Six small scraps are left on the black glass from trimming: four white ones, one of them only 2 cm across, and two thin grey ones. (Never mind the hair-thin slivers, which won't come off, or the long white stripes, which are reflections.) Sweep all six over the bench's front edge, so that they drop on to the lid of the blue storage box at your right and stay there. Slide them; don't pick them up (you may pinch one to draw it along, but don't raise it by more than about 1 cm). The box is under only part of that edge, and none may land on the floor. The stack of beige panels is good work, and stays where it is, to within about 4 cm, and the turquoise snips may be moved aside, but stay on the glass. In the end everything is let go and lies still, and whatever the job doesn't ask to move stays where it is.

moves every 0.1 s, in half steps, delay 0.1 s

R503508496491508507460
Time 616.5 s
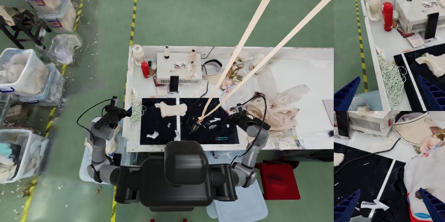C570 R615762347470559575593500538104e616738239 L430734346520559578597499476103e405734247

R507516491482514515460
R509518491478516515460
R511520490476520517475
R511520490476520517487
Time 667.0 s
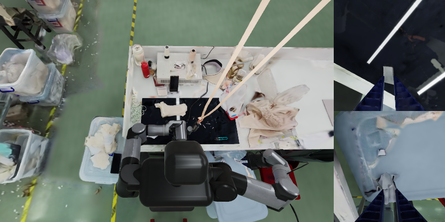C570 R647804254483598498509500400020e634691218 L526802298500600499575501566018e460725294

R498500488 L505498495502498500504e503484510
R499500490 L502498500502496500500
R499500490 L502498500500496500490
R499500494
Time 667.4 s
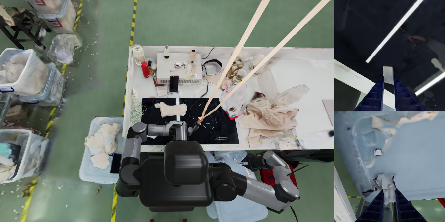C570 R647804252483598498509500400020e633691217 L527802297500600499574501568018e461724295

R500504498500500500537 L502500502502500500525
R500506500500500500537 L502504502502500500525
R500504500500500500525 L502502500500500500517
R500502500500500500506
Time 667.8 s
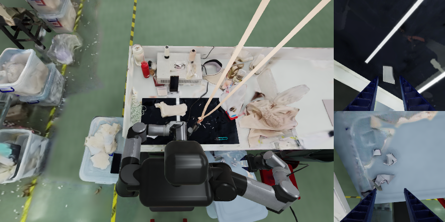C570 R647804252483598498509500400056e633691217 L527802297500600500573500568041e461724295

hold
hold
hold
hold
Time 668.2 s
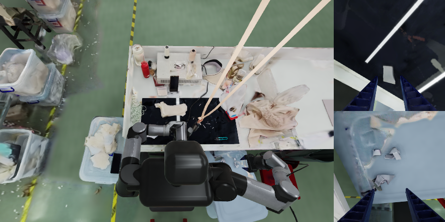C570 R647805252483598498509500400056e633693216 L527802297500600499573500568041e461724295

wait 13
Re493524481
Re485548466
R499498508e481558464
R501498506e478564469
Re472574469
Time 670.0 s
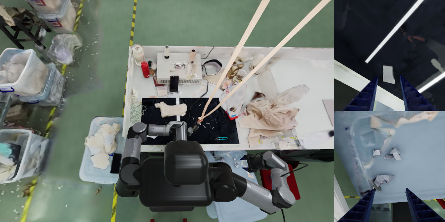C570 R647805252483598498510500401056e630701211 L527802297500600499573500568041e461724295

Re466582474
Re463588481
R501500496
R499502494
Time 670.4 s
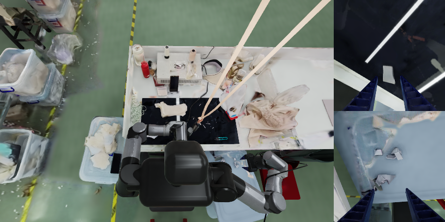C570 R647804253482598499510501400056e627710208 L527802297500600499573500568041e461724295

R500502488
R501502490
R501500496
R501502496
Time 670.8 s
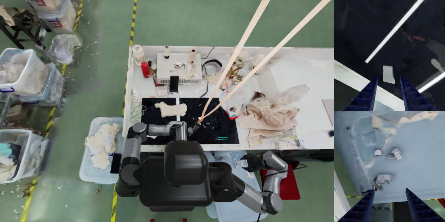C570 R647804252482598498509500400056e625713208 L527802297500600499573500568041e461724295

hold
hold
hold
hold
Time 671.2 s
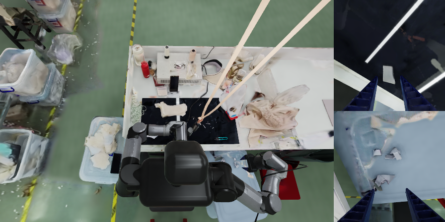C570 R647805252483598498509500400056e625714208 L527802297500600499573500568041e461724295

hold
R481486509500506502486 L498488500500496500500
R464472517502510502486 L494476501500494500500
R450466521502510502492 L490466501500490500527
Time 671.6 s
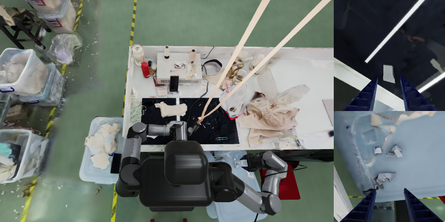C570 R644802254482598500504500400043e624714206 L527800297500600499572501570041e460723295

R444466522502512502500 L486462502500484500527
R439476524502514502500 L480474503500480498515
R437486525502514502500 L474488503500478498500e469484508
R435494527502514502500 L470498502500478500500e469486506
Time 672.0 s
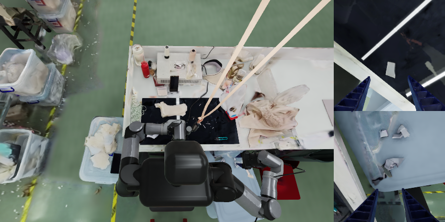C570 R631797259481598503493501400043e622713201 L523795297501600499561500580067e456721296

R435498529502514502500 L470500504500480502500
R433500527503514504500 L470502502500478500500
R433500527503514504500 L468500502500476500500
R433500529503514504500 L470500502500478500500
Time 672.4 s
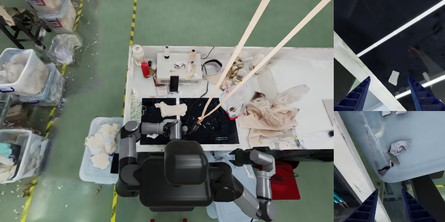C570 R618797265480598506481502402043e619716199 L517795299500600500547500588067e450720296

R431500529503514504500 L472500504500478500500
R431500529503514504500 L470500502500476500500
R431500529503514504500 L470500502500476500500
R432500531503514504500 L470502502498478500500e467490498
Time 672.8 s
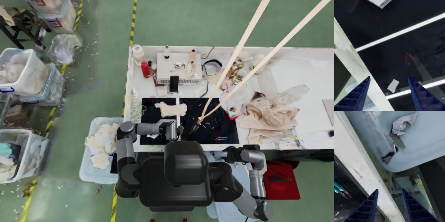C570 R605797271479597510469503405043e616721199 L511795300500600500531500595067e444720295

R432498531503514506500 L470502502500478500500e467490498
R431498529503514506500 L468500504500478500500
R431500529501514504500 L470500500498478500500
R429498530501514506500 L472500502500476500500
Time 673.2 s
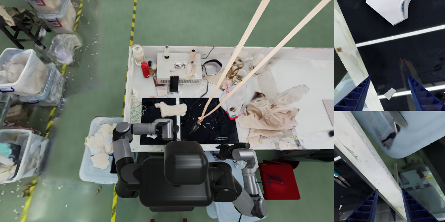C570 R590797278477596514456503410043e613727201 L504795301500600500512500599067e437719294

R429498530503514506500 L472500502500476500500
R431500527503514506500 L470500502500476498500
R429498528503512506500 L470500502500476500500
R429498528501512506500 L470502502500478500500
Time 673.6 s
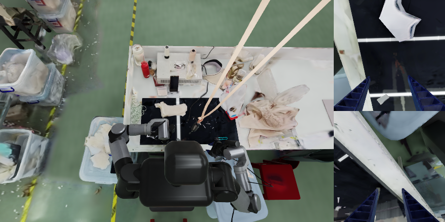C570 R578797283476596518447502415043e609734205 L499795302500600500496500600067e432720292

R429498526501512506500 L470500502500478500500
R429500524501512504500 L470500502500476500500
R427500524501512504500 L472500502500476498500
R424498522503510506500 L470502502498476498500
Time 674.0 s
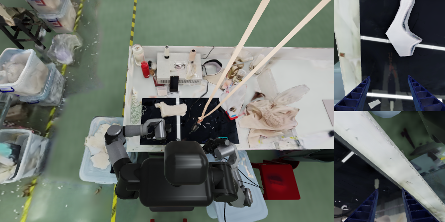C570 R565797288476595520438501421043e603742210 L493795303500600500479500598067e427719289

R426500520503508504500 L470502502500478500500
R427502516501508504500 L472500502500478500500
R425500516501508504500e470526532 L472500502500476500500
R425502514500508502500e472524534 L472500502500476500500
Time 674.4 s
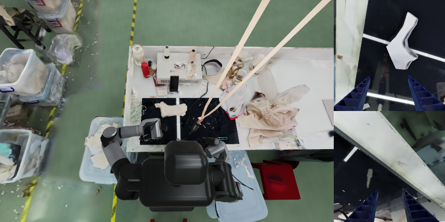C570 R551798292476594523432500427043e595749216 L487795304500600500462500593067e422719286

R423502512500504502500 L472500502500478500500
R429502510498504502500 L474500501500478498500
R443504508500504502500 L478500501500482498500
R454504504e491508523 L482500500500486500500
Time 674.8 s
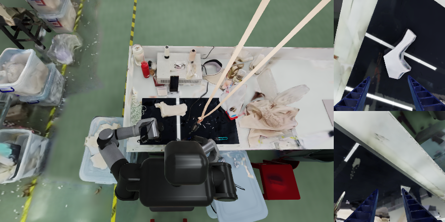C570 R537798295476594525429500430043e589753222 L481795305500600500449500586067e418719284

R474502499500502500500e511500523 L490500499500492500500
R480502503 L492500499498494500500
R478502503500500500500 L490500499498492500500
R476500501 L488502502500492500500
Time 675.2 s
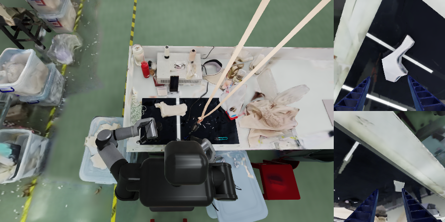C570 R532799296477594525428500431043e588754226 L479795305500600500444500583067e416718283

R482502502498502500500e507500521 L490502499500494500500
R484502502e513498522 L494500499500494500500
R488502502 L494500499
R488502500500500500500 L494500499500496500500
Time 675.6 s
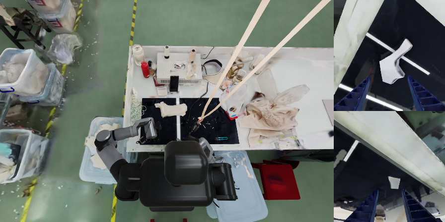C570 R529799296477594525427500431043e588754229 L478795305500600500441500581067e415718282

R488500500 L494500499
R488500500500502500500e508498515 L494500499500496498500
R492500501e516496516 L496500499
hold
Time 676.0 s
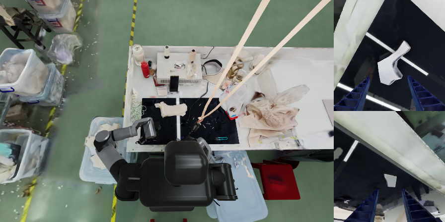C570 R527799297477594525426500432043e587755230 L477795306500600500439500579067e414718281

L501500496
L501500496
hold
hold
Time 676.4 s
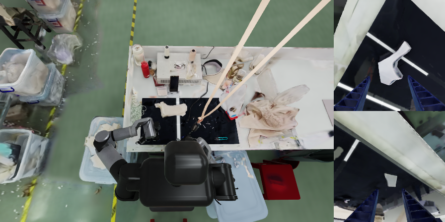C570 R527799297477594525427500432043e588754231 L477795305500600500439500579067e414718281

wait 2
R500504498 L500506500
R500506498 L500510500
R502506498 L500510500
R502506498 L504512499
R502506498 L504512499
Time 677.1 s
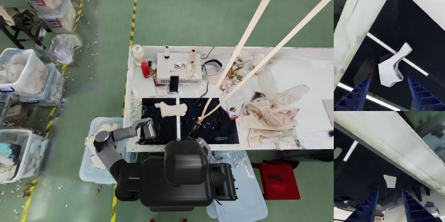C570 R527800297477594525427500432043e589754231 L478796305501600500439500579067e414719281

R502506498e515496504 L502512500
R502506498e515494504 L502512500
R500506498 L502514500
R500506498 L502512500
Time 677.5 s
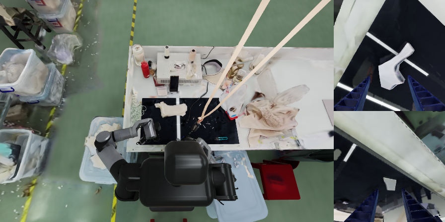C570 R527801296477594525427500432043e590754231 L478798305501600500439500579067e415720281

R502506498 L502512500
R502506500 L502512500
R502506500 L500512500
R502508498 L500510500
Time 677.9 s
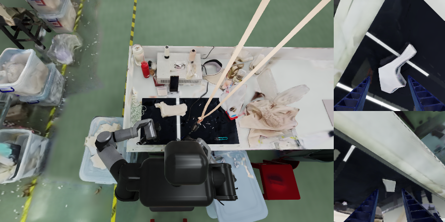C570 R527802296477594525427500432043e590754231 L478800305501600500439500579067e415721280

R502508498 L500510500
R502510498 L500510500
R502508500 L500510500
R502508498 L502508500
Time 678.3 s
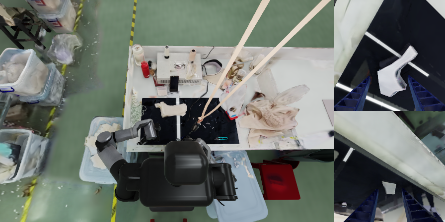C570 R526803296476594525427500432043e591754231 L478802305501600500439500579067e415721280

R500500500 L500500500
R500500500500500500500 L500500500
hold
hold
